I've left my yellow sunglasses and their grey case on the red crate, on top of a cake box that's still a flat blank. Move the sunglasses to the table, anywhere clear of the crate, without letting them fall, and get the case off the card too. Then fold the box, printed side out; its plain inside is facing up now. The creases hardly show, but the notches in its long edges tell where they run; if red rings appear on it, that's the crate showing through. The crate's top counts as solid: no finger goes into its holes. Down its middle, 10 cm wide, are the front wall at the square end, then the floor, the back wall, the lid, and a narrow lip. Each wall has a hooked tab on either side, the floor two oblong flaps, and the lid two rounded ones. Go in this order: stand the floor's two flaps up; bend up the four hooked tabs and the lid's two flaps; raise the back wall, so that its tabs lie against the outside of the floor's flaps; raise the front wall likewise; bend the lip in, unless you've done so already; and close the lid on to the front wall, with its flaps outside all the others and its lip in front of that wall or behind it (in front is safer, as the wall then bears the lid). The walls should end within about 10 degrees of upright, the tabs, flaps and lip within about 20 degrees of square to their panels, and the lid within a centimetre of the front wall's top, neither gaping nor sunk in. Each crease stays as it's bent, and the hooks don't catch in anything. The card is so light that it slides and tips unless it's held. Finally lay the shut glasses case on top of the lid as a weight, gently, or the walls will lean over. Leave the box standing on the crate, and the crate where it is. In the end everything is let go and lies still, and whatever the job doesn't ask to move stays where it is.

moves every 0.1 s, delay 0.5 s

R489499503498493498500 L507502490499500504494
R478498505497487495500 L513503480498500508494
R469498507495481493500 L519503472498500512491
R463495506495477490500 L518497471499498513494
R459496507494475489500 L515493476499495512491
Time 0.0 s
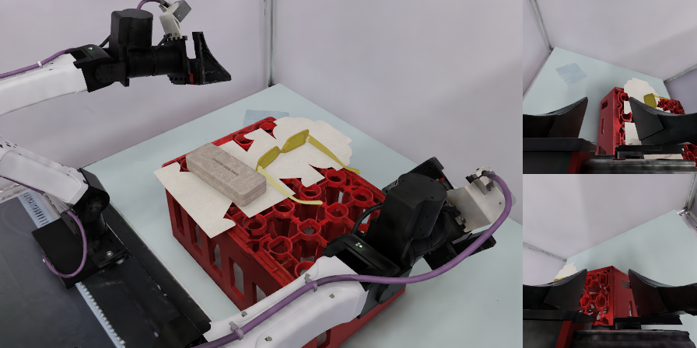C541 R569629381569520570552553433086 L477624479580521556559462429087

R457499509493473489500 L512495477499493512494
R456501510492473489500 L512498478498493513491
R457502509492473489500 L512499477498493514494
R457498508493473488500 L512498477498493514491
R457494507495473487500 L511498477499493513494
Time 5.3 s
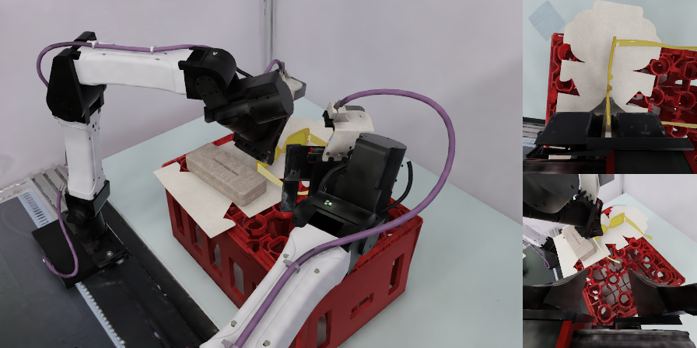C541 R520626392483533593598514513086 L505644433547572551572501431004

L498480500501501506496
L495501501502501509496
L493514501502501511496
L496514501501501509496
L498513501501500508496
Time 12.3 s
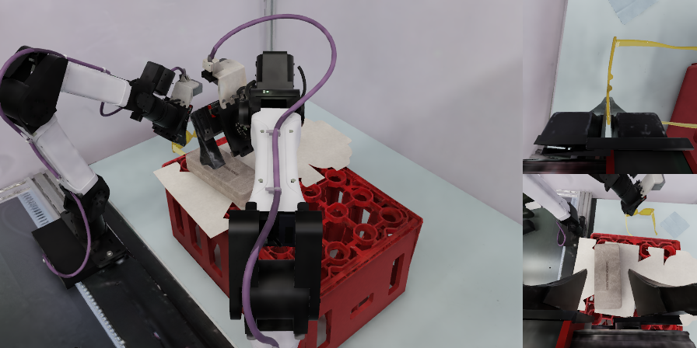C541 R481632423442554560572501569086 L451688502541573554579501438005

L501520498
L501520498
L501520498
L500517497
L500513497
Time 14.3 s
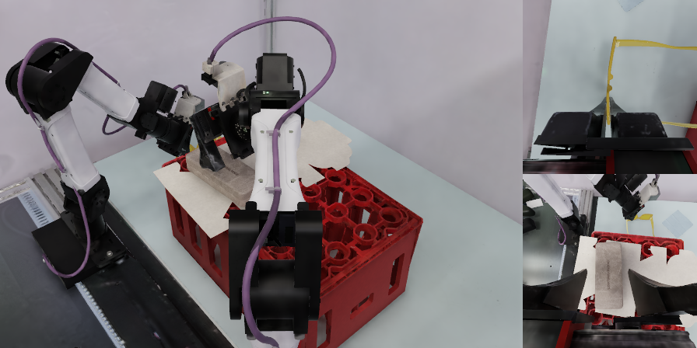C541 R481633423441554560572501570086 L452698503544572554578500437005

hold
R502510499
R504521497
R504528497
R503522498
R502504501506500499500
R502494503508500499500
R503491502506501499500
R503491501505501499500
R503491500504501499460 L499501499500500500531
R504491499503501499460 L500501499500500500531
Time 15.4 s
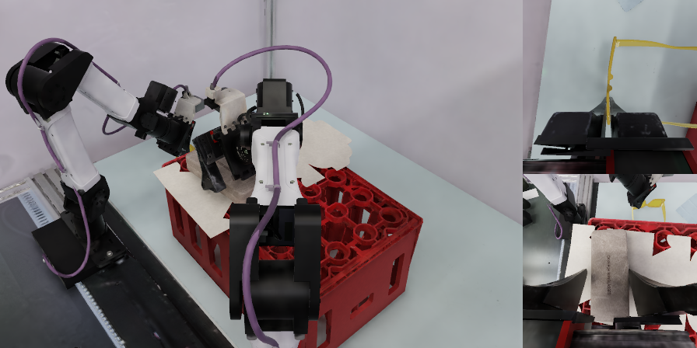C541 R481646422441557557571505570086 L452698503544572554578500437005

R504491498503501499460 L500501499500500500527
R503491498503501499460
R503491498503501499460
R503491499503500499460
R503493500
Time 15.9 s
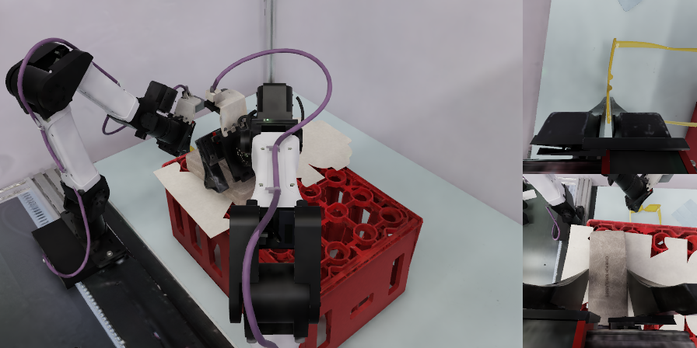C541 R481646423441556558571504570067 L452698503543572554578500437034

R502484501 L500482500
R501474501 L501464501
R501462502 L501447501
R501456504 L504432506503500498500
R501473502 L503448505
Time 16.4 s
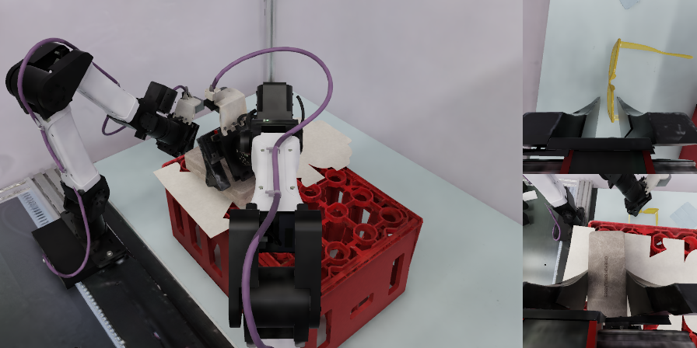C541 R481644422441555559571502570067 L452699502543573554578500437035

R502495501495501500490 L499474498
R502514501493501500490 L497494494496500502500
R502517503493501500490 L498498495496500502500
R502515505494501500490 L501495499
R502514506495501500490 L502492502
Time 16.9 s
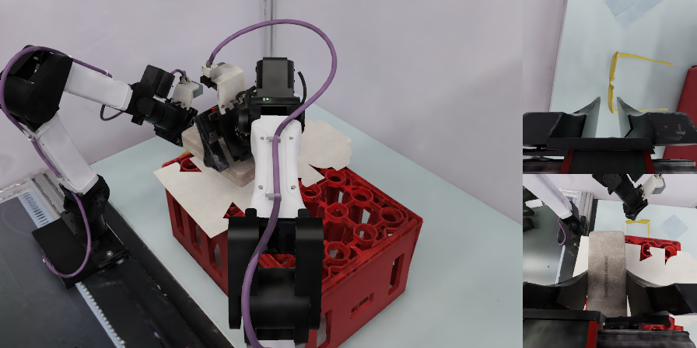C541 R481627422441551563571497570067 L453682504545569556578500437035

R502512506496501500490 L503491504
R502506504 L503492505
R501499502 L502495503
R500495501 L501498501
R500495501
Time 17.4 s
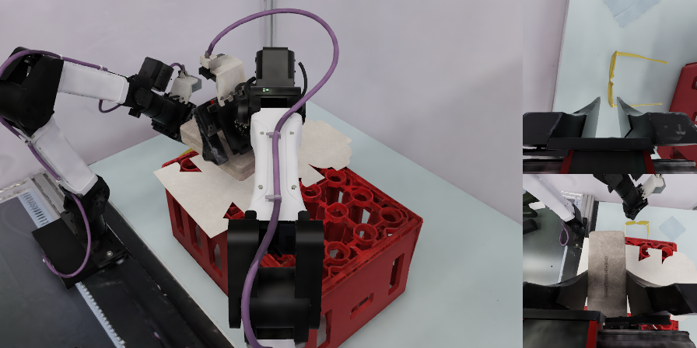C541 R481630421441554560571500570067 L451683502543573553578500437035

R500495501
R500495501
R500495501
R500496500
R500497500
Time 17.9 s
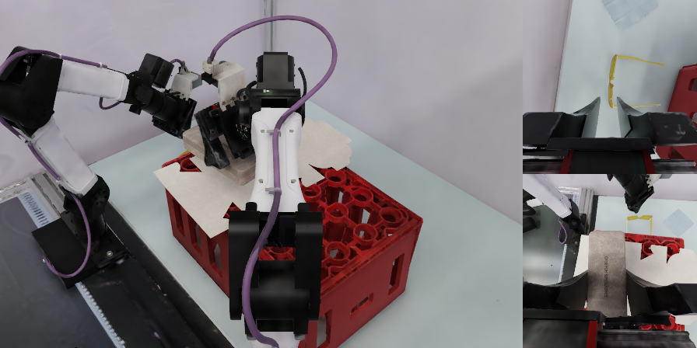C541 R481632422441555559572502570067 L452681503543572554578500437035

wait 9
R513499493500503500490 L503489503501503497500
R526499486500507500490 L506479505501505493500
R538499479500510500490 L509470506501508490500
R529501479499508500490 L506476503501507492500
R526503478499507500490 L507476499500509492500
R526508478498507500490 L509477497499511492500
R533514475496509501490 L510473499498512491500
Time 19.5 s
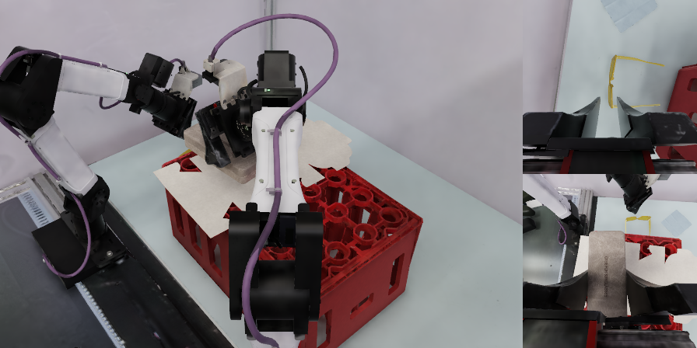C541 R484631422443555561574501568067 L453679503545571554577498437035

R527511480496507501490 L508478499499510493500
R526509480497506501490 L511483497498510493500
R525510477497505501490 L513488494495510493500
R530513472496506501490 L516487495494511492500
R523513476496504501490 L512490497495509494500
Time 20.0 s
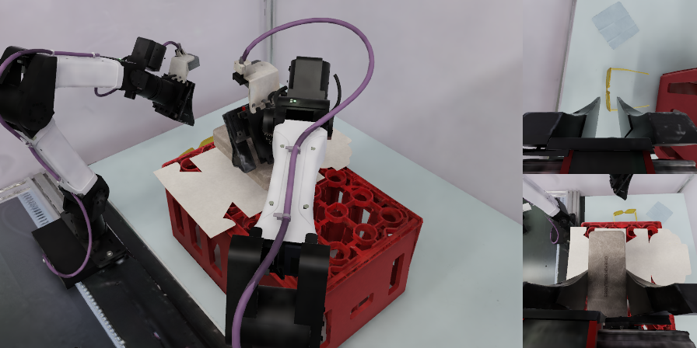C541 R499629414453553570583499556067 L456668507557564551572490432035

R521511476496504501490 L515492495494509494500
R521513476496503502490 L517495493492509494500
R527515472495505503490 L520493494490509492500
R521514477496503503490 L517495494492508494500
R519514477496503503490 L519496492490507493500
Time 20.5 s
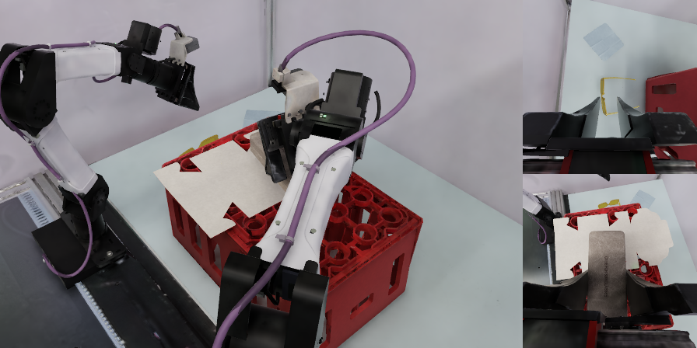C541 R514628408465553577591498542067 L461659508568558545564483425035

R519513476496502503490 L521497490489508493500
R525514473496504503490 L526496491487508492500
R519513478496503503490 L522499490489507493500
R517512478497503503490 L524498488488508493500
R517511478497502504490 L525498487488508493500
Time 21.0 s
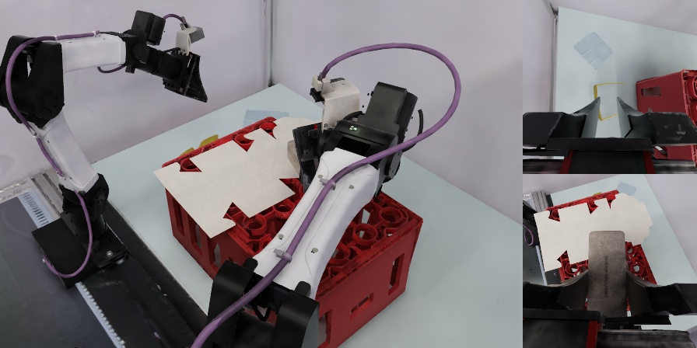C541 R526628401475553581595498531067 L466655509575555537557475422035

R524511474498504504490 L529495489487509492500
R518511479498503504490 L523498489489508493500
R517509481498502504490 L523498488488508493500
R517509482498502504490 L524497488487508493500
R525508479498504504490 L529495489486509492500
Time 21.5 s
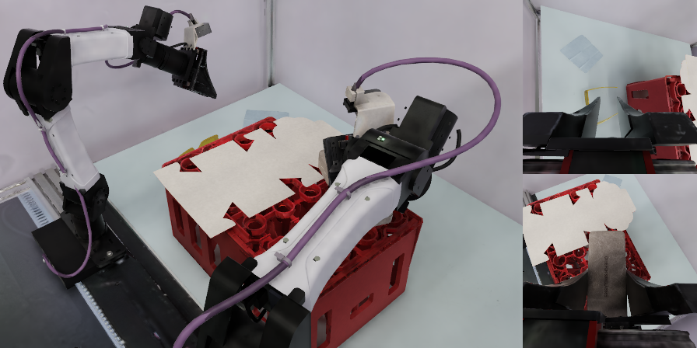C541 R540628392485554583598498519067 L474652509581552526549462422035

R520508484499503504490 L523497489488508494500
R521509487499502505490 L522498488488508493500
R522511486499502505490 L523496488488508493500
R529510483499504506490 L528494488487509492500
R522509486499503505490 L524495490489508493500
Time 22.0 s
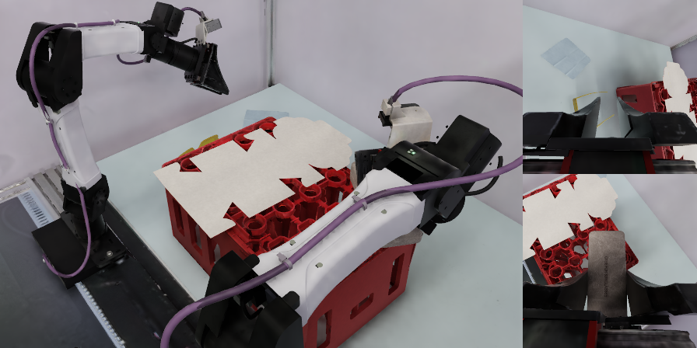C541 R552628383497554584600497505067 L483650508587548515540451423035

R521509487499503505490 L524495490489508493500
R521509487500503505490 L524493491489508492500
R529508484500505505490 L529491492489509491500
R523509487500503506490 L523493491491508492500
R522514488500503506490 L524494490490509492500
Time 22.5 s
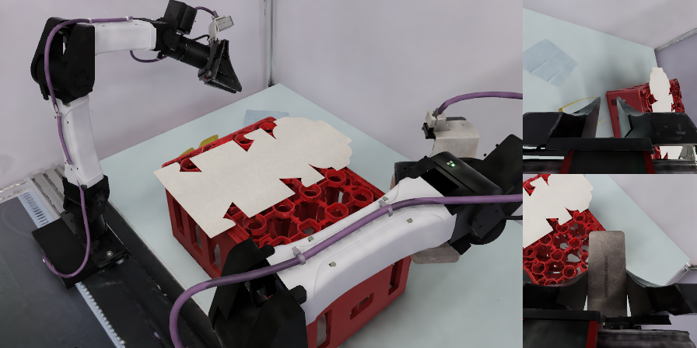C541 R565629376507554584600497493067 L490649506590543504532440427035

R522517488500504506490 L526493489489509492500
R522517488501504506490 L527492490489510492500
R524527489501506505490 L530493488487511492500
R521537493501506504490 L530493485485512492500
R514537497501504504490 L525494487487511493500
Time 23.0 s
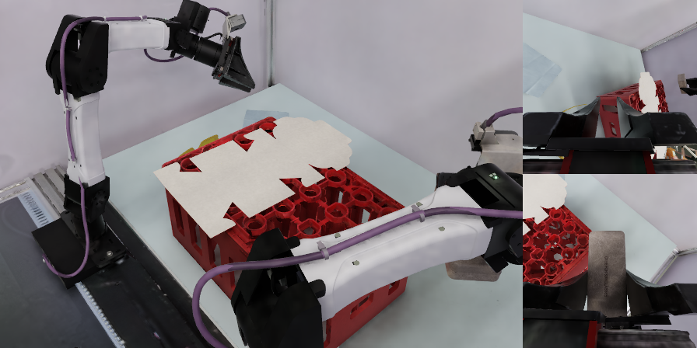C541 R576629369516555582598497483067 L498647505593537494523430432035

R507546499501504505490 L523495485488511494500
R504546500501505503490 L521496485488511495500
R501553501501506502490 L521495485488511495500
R500537501500504501490 L516498486490509496500
R502532502501504499490 L515500485490509497500
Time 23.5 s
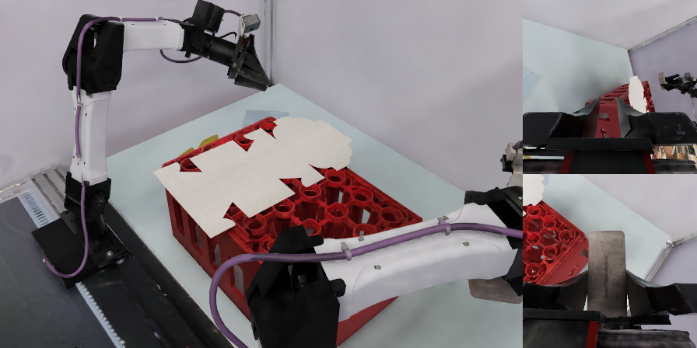C541 R584637364522555581597499474067 L508645504594529482512421439035

R503531502501505497490 L515500484490510497500
R499545501500506499490 L518500484489511497500
R497539501500504501490 L514501485490510498500
R500537503500504500490 L513503483490511499500
R501537504500504499490 L513502482489511500500
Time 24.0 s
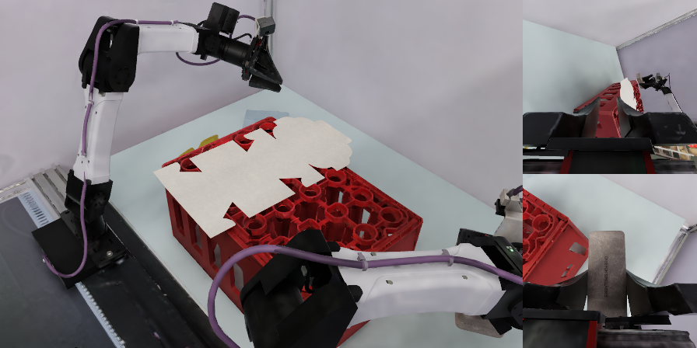C541 R586653363526555580595501468067 L515643500593522471504414449035

R499549504500505500490 L515502481489512500500
R496542503499504501490 L511504482490510500500
R498543504500504501490 L510507480488511501505
R501546504500504501490 L509507481488511502505
R499555503499505502490 L512507481488512502500
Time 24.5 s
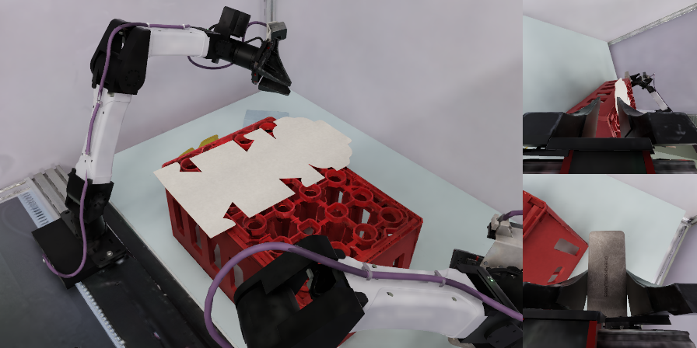C541 R586664363532554578592500462067 L520643497591517462499410456035

R496550502499504503490 L510506482490511502500
R496542502499503502490 L509507479488512503500
R498534503 L508507478487512503500
R498533503 L509508479486512503500
R494532503 L507509481488511503500
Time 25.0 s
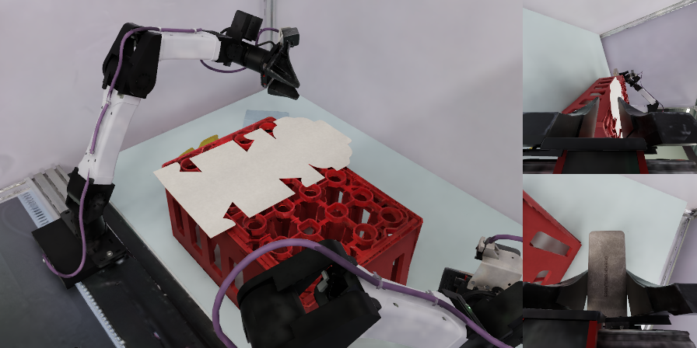C541 R586678363537553576590500456067 L525643493587513452495407465039

R492530502498500503490 L507507484489510502500
R492527502499500503490 L506504486491509501500
R491526502499499503490 L505502487492508501500
R489528501498499504490 L505503487493508501500
R488528500498499505490 L505504488494508501500
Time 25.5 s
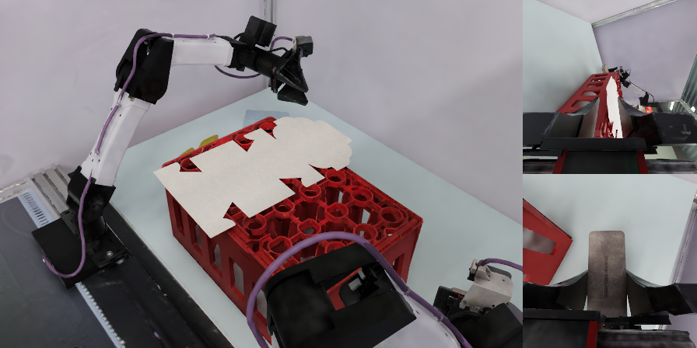C541 R587689363540553575588499453067 L530645487580509441494403477039

R488527500498499504490 L505505488494508501500
R488527500498499504490 L505506488494508501500
R487524500498499505490 L503506490494507501500
R488521500498499505490 L501505491496506501500
R488518500498499504490 L499504493497504500500
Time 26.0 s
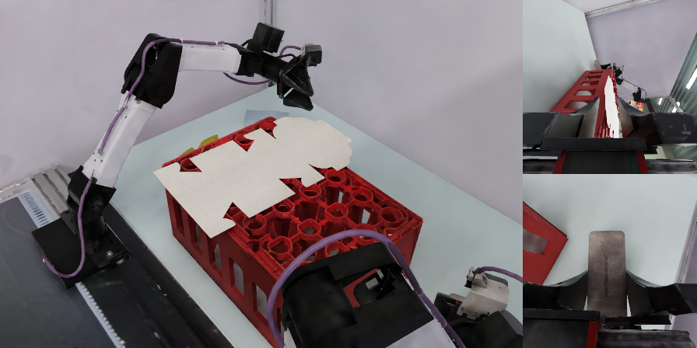C541 R588692363541552575588499453067 L532645485577506437494402483039

R488517500498499504490 L499504495498504500500
R487518500498499505490 L498506494497503501500
R486519500498499505490 L498508494497503502500
R487517500498499505490 L499508495497503502500
R492511500498499504490 L499509495498502502500
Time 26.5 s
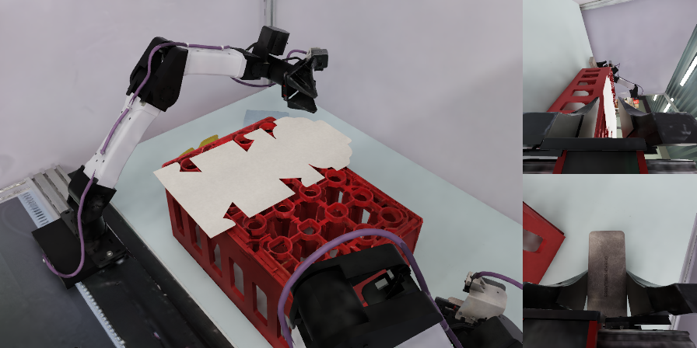C541 R589694363541552575588498453067 L534645483574504433493401486039

R498503500 L499509497498501502500
L499507498
L499505500
hold
hold
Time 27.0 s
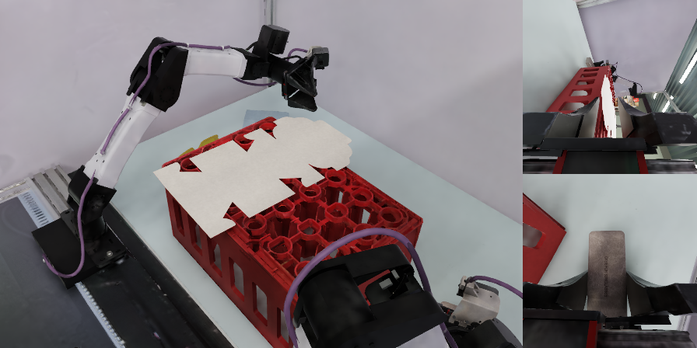C541 R585699363538555575589501454067 L534645482573503431492401488039

hold
R502498500
R503497501
R503497501
R503497501
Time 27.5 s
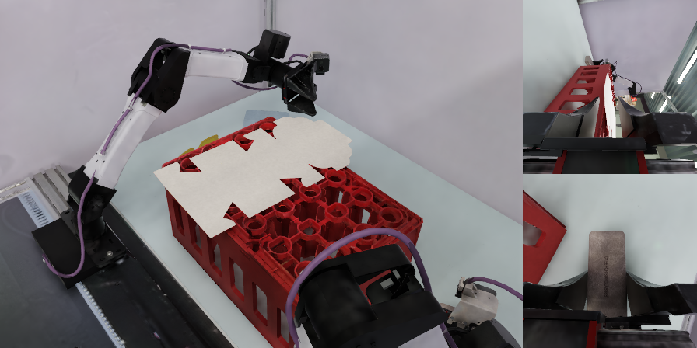C541 R585700363538555574589502454067 L533646481572503431494401489039

R502498500
hold
hold
R501499500500500499520
R501499500500500499520
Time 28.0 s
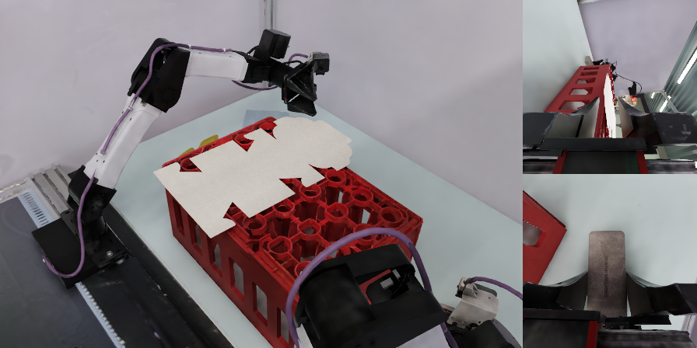C541 R585699363538555574589502454067 L533646481572503431494401489039

R501499500500500499519
hold
hold
hold
hold
R499485500 L503503493500501500500
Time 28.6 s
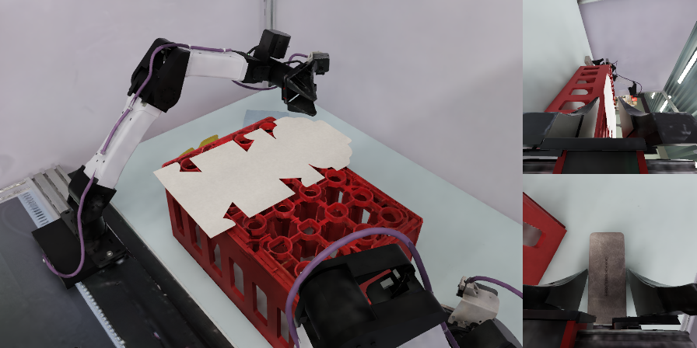C541 R585699363538555574589502454085 L533646481572503431493401489039

R499471500 L506508486500502500500
R499466500 L507509485
R499457500 L511505480500503500500
R496459498 L513500480501504499500
R491471497499500505500 L512498484501503499500
R490469497498500506500 L512499485
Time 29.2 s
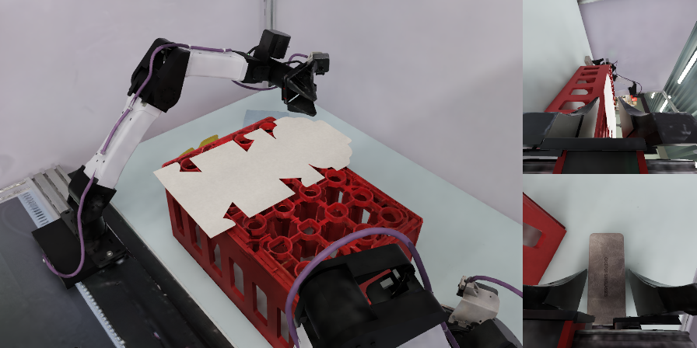C541 R585697363538555574589502454085 L533647481572503431494401489039

R489468496498500506500 L513498487501502499500
R490465496498500506500 L513498487
R490466496499500505500 L512499487
R490473496499500505500 L512497489
R489482496498500506500 L510497492501500499500
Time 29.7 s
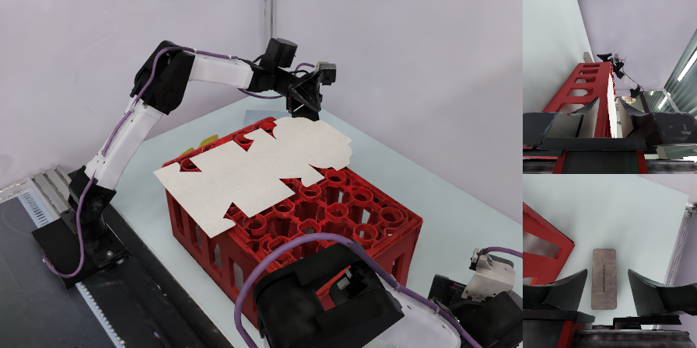C541 R588679364541552575589498454085 L536649473568503427494401490039

R489487496498500506500 L508498494
R491488497499500505500 L508499495
R492488497499501504500 L507499495500500500500
R493488497499501503500 L507499495
R493488497500501503500 L507499495
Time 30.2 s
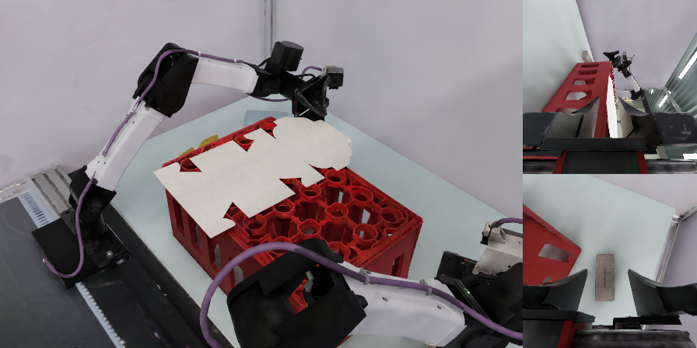C541 R588666364540553575589498454085 L538649469567503426493401490039

R494488498 L507499496
R494489498 L507499496
R495491498 L507499496
R495494498 L507499497
R494496498 L506499497
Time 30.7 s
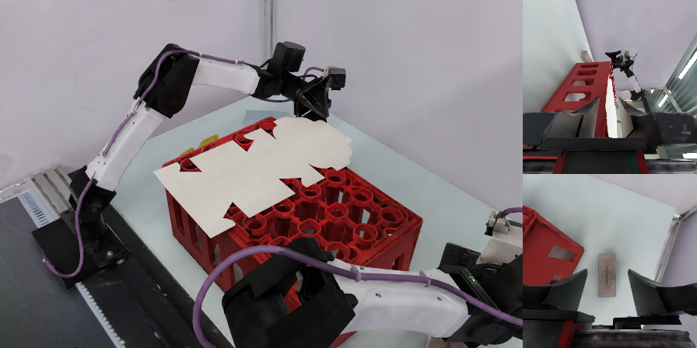C541 R587662364539554575589499454085 L539649468566503425493401490039

R495497498 L506500498
R495496498 L506500498
R496496498 L505500498
R497497499 L505499498
L503498499
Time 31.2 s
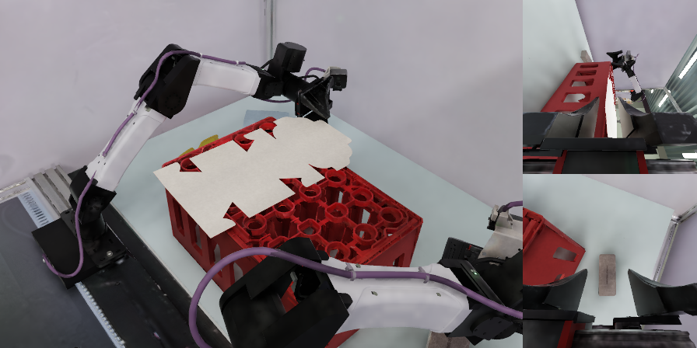C541 R587660364539554575589500454085 L539649467566503425493401490039

L502497500
L501498501
L500498502
L500498501
L500498501
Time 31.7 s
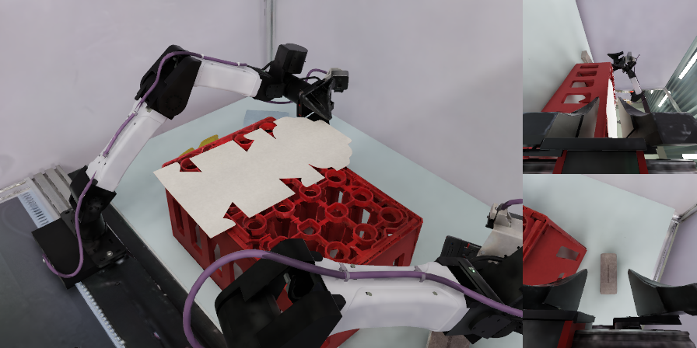C541 R585659364539554574589500454085 L541650467566503425494401490039

L500498501
L500498501
hold
hold
hold
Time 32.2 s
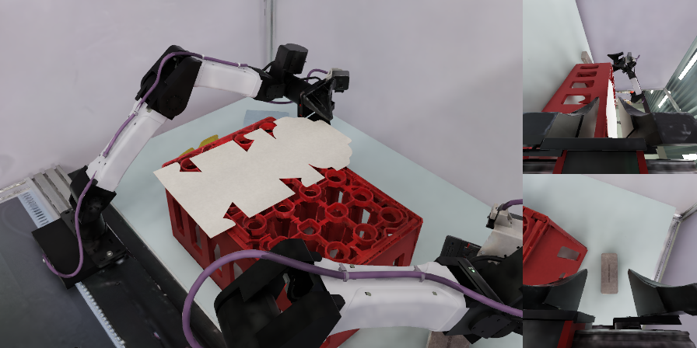C541 R585659364539554574588501453085 L541649467567503426493401490039

hold
L499500501500501500461
L499500501500501500460
L499500500500501500474
L498502500
L498502499
L498502500
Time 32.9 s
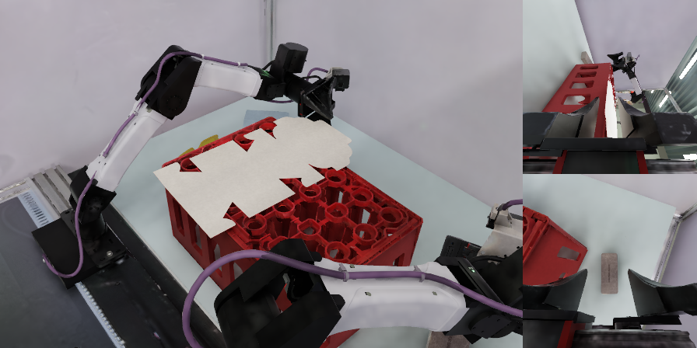C541 R585659364539554574588501453085 L541649467567503426493401490013

R501487500 L494498504503497496500
R501473500499501500500 L489493509507493492500
R501461500499502500500 L482489513511487489500
R499456499499503500500 L476478518514482486500
R495461498498503502500 L474464521519478482500
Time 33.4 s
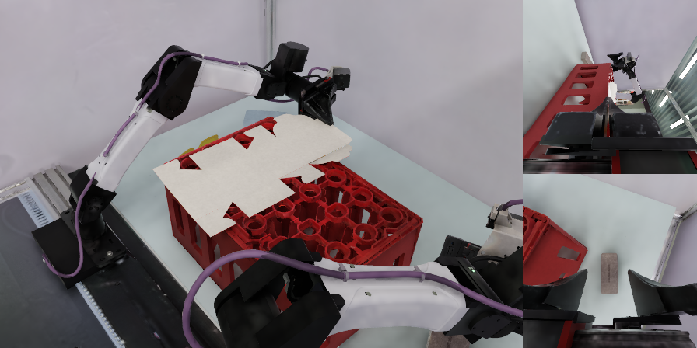C541 R585659364539554574588501453085 L541649467567503425493401489001

R491463498498503504500 L475457520523477480500
R488464499498503504500 L476459517524477481500
R487467501498503504500 L477466513523477483500
R483474503497503505500 L476472511523476485500
R481477505497504505500 L476475511522476487500
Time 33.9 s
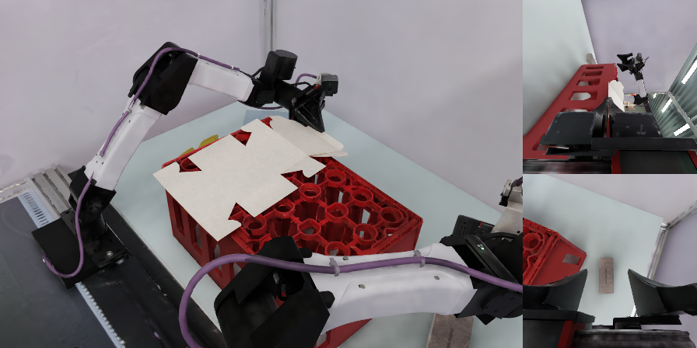C541 R588645364542552574587498451085 L535653470575505434492402484001

R478481507497504504500 L475476510523475488500
R476484508497504504500 L475476509524475489500
R472487510498505503494 L474480506524475490500
R471486511498505502494 L474483505525475491500
R468490514499506501492 L474486503524475493500
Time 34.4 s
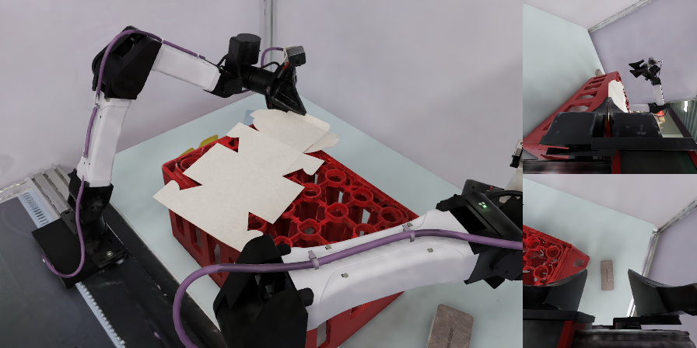C541 R586630365544553573586497449085 L524644474589506454485409461001

R467493515499506500500 L475487501524475494500
R466497516499507500493 L475488498524475495500
R466503517498507501495 L476490495523475497500
R469508517498508501493 L476493491522476499500
R471510517498509501500 L476495490521476501500
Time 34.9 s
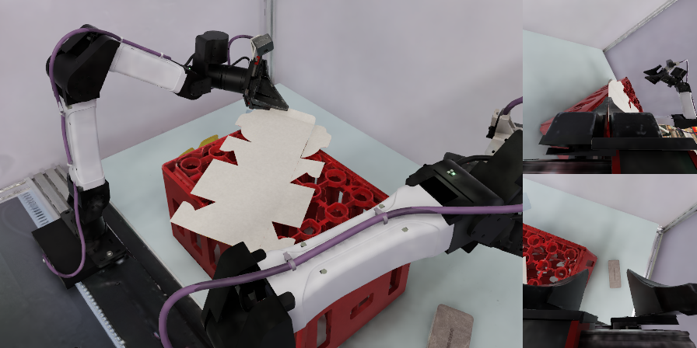C541 R575624373545555571585498448078 L513640473598507482493424435001

R473509517498509501493 L476498489520475502500
R473506517499510500495 L476501489519474503500
R474503518499510499493 L476504489518473504500
R474503517499510498500 L476505490517473505500
R475503517500511498493 L477506492517473506500
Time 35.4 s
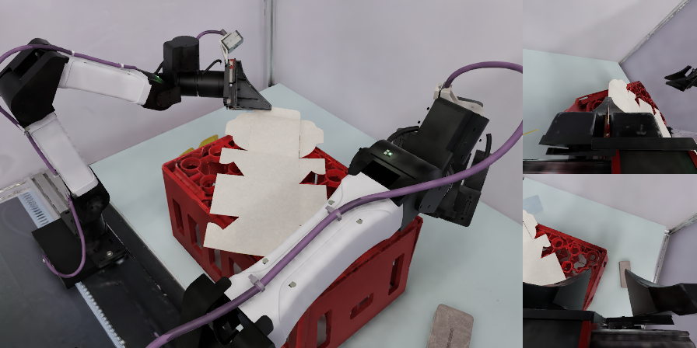C541 R561623382545555570585497448070 L505636468600506504506442419001

R476504517499511498500 L477506494517473507500
R476504518499511498493 L478509494517472508500
R477505520499511498500 L477510494517472508500
R477504521499511498493 L477512494514471507500
R477503520499511498500 L476512495511470506500
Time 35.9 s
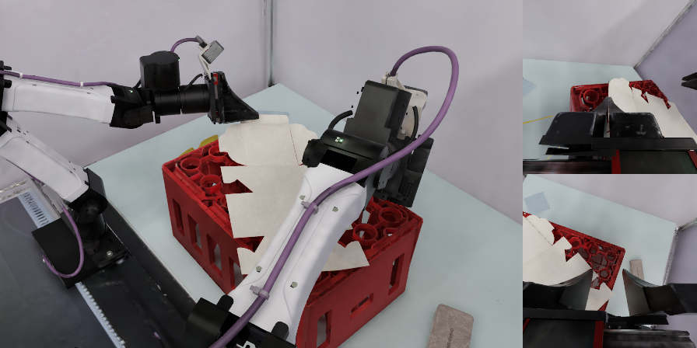C541 R546624391546556568584496446061 L498634456597505525525462411001

R476501519499511498493 L477512494508470504500
R476502519498511498500 L478512492507470503500
R487502511498510498500 L481505500504475500500
R489504509498510498500 L483499500503477498500
R491504506498509497500 L484496500502479497500
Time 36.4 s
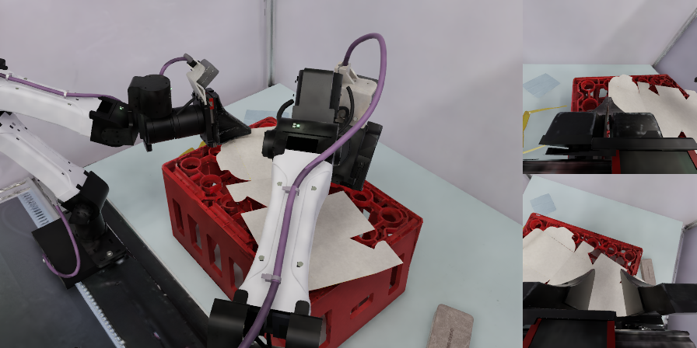C541 R533625401549556567582495443051 L494636445590506544544484412000

R488502508498508497500 L487496495502480497500
R491503507498506497500 L489495496500484496500
R495504504497506497492 L490495500499487495500
R498504502497507497492 L491496502498489495500
R496503503497506497495 L493496501498491495500
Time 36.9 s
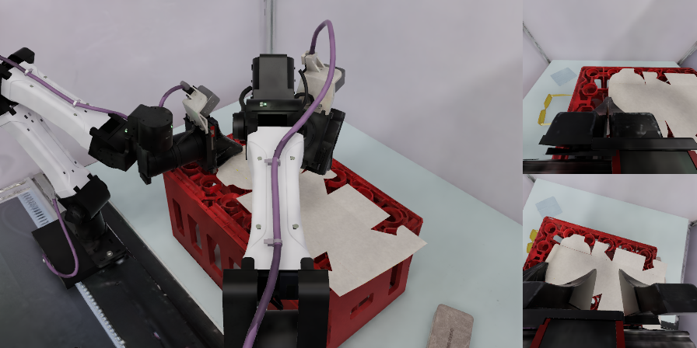C541 R524625408553556564579496438047 L490641439578507562563497422000

R495504504498505497500 L494496499498492496500
R497505502497505496500 L494497499498493496500
R498504502497505496500 L494497499498493496500
R497503502497504496500 L495498499499493496500
R498503502497504496500 L495498500499494496500
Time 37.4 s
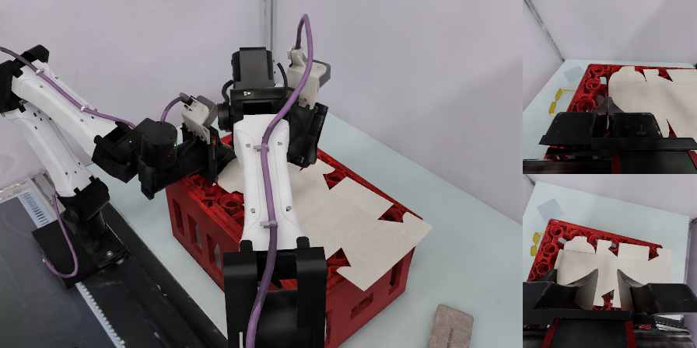C541 R518624412554556563577496437040 L488642436571506570570501429001

R501504500497504496500 L495498501499495496500
R503504499497504496500 L495497501498495496500
R504503498498504497500 L495497501498496496500
R504503497498504497500 L495497502498496496500
R504503498498503497500 L495497502498496496500
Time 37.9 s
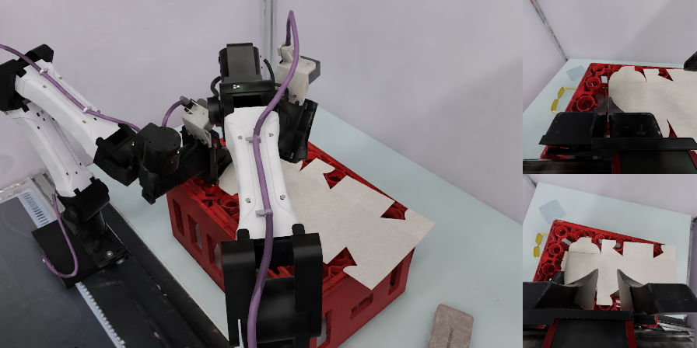C541 R515625414555556562577496436040 L488642435568505573573502431001

R504503498498503496500 L496497502498496496500
R504503498498502497500 L497498502498497497500
R502502499498502497500 L498498501
R502501499
hold
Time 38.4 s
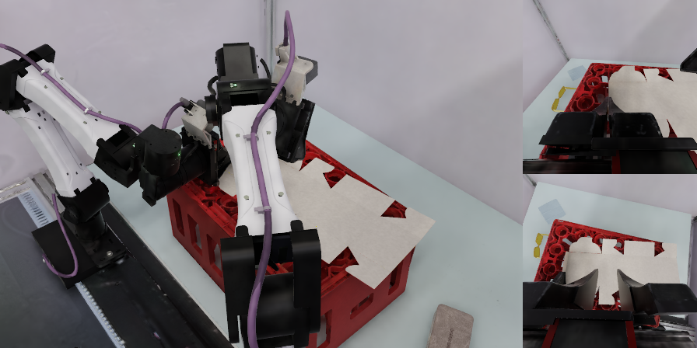C541 R515625414556556561576495435040 L487642435567505574574501432001

hold
hold
hold
hold
L500499500500501500525
